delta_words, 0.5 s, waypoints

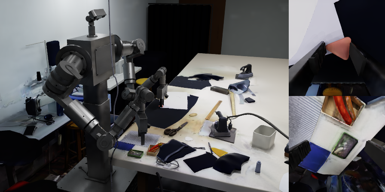R -18 792 1436, 0 100 0, 18 0 -98, 96. L 146 861 2142, -1 100 0, -34 0 -94, 38. Camera 886, 0 34 94, 100 0 0

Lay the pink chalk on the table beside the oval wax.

R right 0 open 1 L right 17 up 27 near 10 tipaway 0 close 7
